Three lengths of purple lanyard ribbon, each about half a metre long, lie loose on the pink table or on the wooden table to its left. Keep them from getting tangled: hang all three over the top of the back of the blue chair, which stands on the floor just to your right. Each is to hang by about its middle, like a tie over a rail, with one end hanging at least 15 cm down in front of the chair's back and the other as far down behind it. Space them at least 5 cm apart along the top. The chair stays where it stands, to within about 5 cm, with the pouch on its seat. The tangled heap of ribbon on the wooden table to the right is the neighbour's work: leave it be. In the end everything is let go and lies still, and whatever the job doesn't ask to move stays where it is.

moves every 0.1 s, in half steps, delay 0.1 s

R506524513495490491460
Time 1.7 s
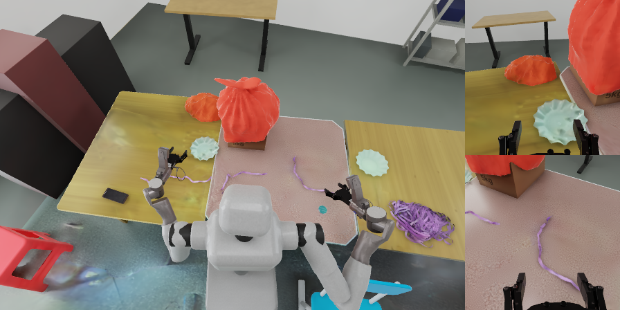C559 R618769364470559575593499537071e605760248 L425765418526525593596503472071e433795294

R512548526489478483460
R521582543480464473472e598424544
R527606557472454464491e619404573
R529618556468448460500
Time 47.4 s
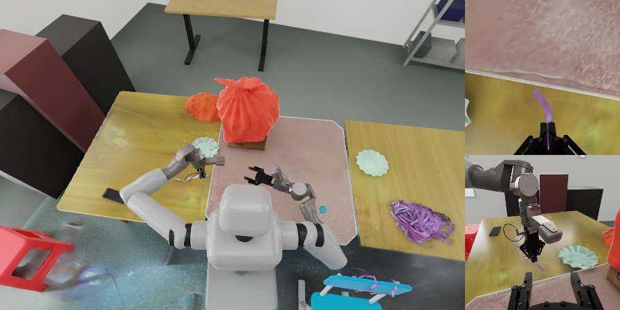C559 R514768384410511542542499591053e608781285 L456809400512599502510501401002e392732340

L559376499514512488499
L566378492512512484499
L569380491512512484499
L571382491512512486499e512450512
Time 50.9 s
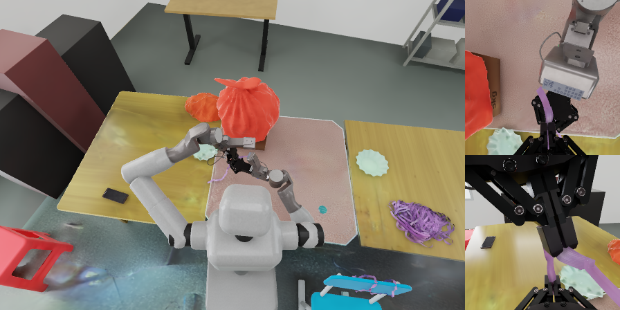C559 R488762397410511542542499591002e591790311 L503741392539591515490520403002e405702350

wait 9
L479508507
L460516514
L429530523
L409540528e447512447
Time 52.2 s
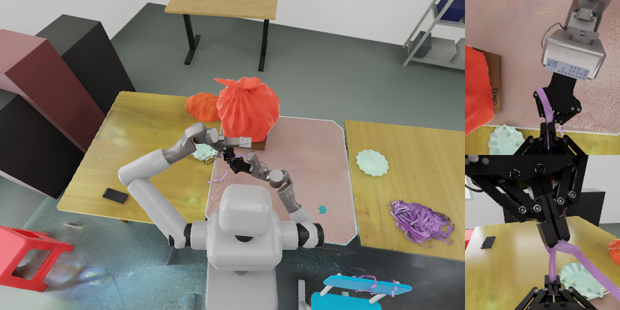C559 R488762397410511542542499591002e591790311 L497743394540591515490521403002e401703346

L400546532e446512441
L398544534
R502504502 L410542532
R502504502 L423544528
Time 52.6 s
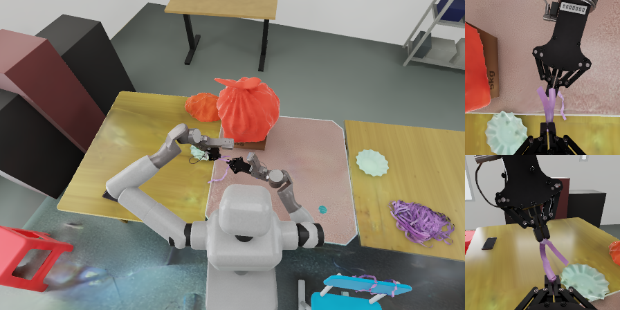C559 R488761397410510541542499591002e591790311 L479752399540591514488521403002e392706337

R502504502 L452544516
R502502502 L469540511
L485524506500498500528e496494490
L491510505500500500528e499488494
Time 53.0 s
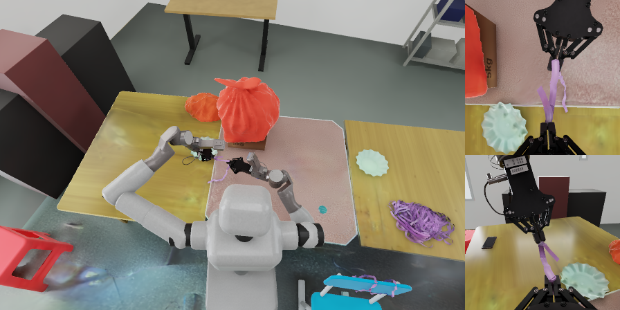C559 R488762397410511542542499591002e591790311 L471759402540590514489520403005e388710333

L494500503500500502520
hold
hold
hold
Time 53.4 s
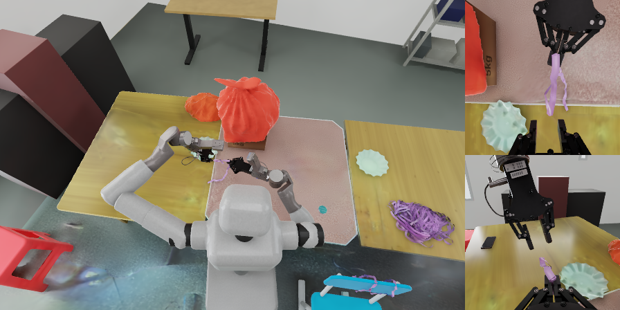C559 R488762397410511542542499591002e591790311 L470760402540591515489520403028e388709332

hold
hold
hold
hold
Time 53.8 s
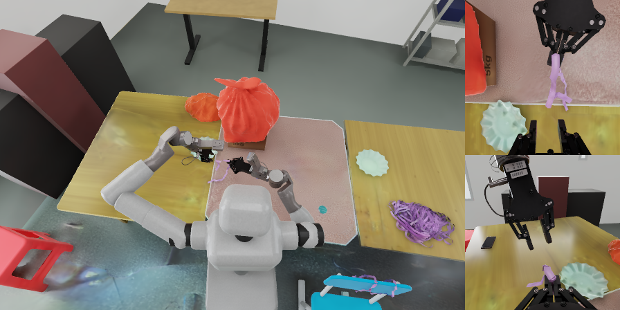C559 R488762397410511542542499591002e591790311 L470760402540591514489520403028e388709332

hold
hold
hold
hold
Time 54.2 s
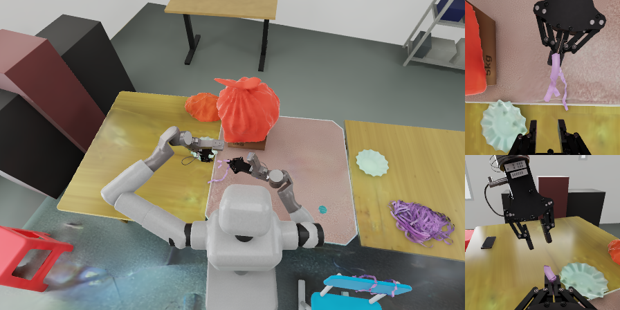C559 R488762397410511542542499591002e591790311 L470760402540591515489520403028e388709332

hold
hold
R530504508500506500499 L474500504
R557506515498514498499 L447500510
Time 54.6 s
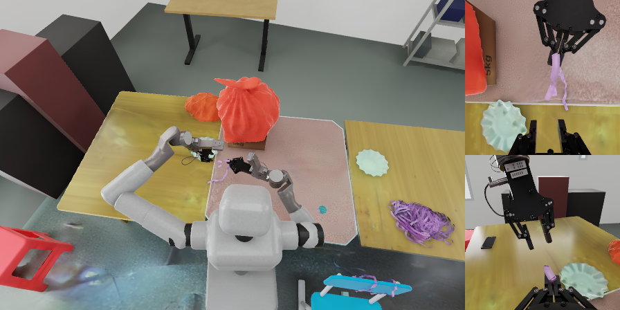C559 R489762397410511543543499590002e591790310 L469760402539591514489520403028e388709331

R593510524497522496499 L422498516
R617512526495528495499 L412498518
R630516528495532495499 L408498518
R630516527495530495499 L408500518
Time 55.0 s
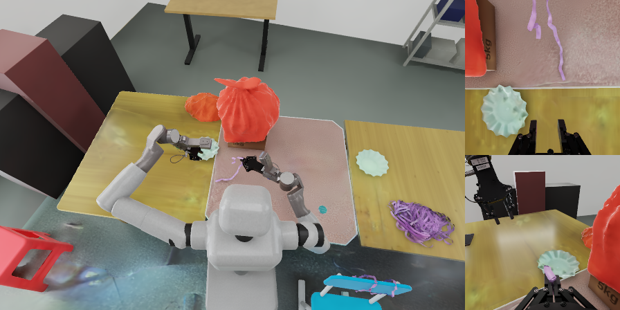C559 R509764403419514557558500582002e597789301 L454760405539591514488520403028e385711326

R630516528495530495499 L414500517
R630516530495532495499 L420498516
R630514528495534495499 L439498511
R632510526495534495499 L455498509
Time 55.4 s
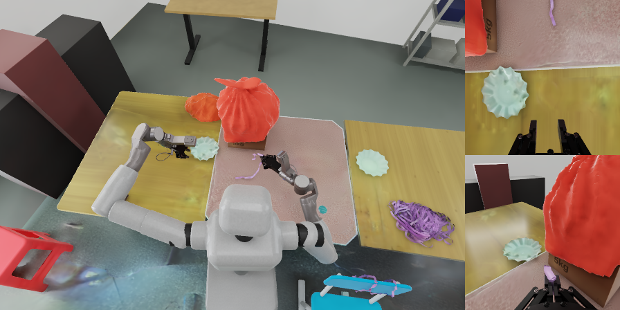C559 R536767409435519573575500566002e602786290 L437760408539591514489520403028e384709321

R631504522497536496499 L478498503
R633500522497540496499e481504469 L494498503
R630496518497542496499e472510478
R632490518500544498499 Le504482497
